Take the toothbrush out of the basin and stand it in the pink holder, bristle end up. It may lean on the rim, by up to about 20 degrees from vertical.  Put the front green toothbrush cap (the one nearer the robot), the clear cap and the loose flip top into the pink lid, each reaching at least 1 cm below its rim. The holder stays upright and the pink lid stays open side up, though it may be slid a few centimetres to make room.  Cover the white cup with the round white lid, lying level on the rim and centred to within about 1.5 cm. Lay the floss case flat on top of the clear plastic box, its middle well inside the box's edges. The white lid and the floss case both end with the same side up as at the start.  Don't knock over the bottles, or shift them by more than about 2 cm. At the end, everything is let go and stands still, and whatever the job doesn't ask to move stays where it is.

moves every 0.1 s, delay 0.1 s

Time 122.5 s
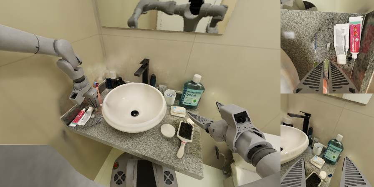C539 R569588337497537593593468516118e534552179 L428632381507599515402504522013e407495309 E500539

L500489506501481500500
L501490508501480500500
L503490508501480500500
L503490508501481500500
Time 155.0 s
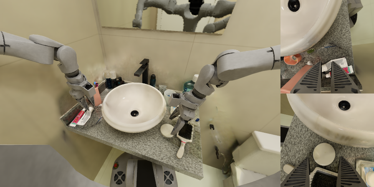C539 R543633344474596503512501599097e622516293 L424620369499599513450511414031e394488294 E500539

R494515500500500500506
R495513499
R495511499
R496506499
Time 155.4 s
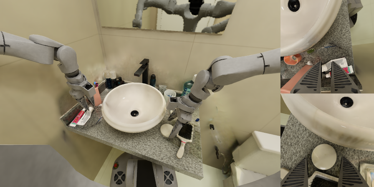C539 R542639345474597503512500599102e621518295 L424620369499599513450511414031e394488294 E500539

R497505499
R497505500
R497505500
R497505500
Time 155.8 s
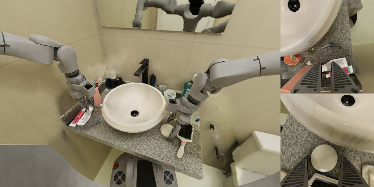C539 R541641344474597503512500599102e620519296 L424620369499599513450511414031e394488294 E500539

R496505500
R496505500
R497503500
R498501500
